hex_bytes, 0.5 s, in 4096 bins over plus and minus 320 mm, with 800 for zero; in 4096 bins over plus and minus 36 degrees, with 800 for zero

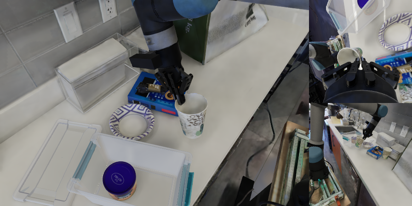R 69 438 387, 31 89 -33, -62 45 64, 7. Camera 607, 0 77 64, 100 0 0

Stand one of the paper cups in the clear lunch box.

8667AB77F8047DE7CBEB5
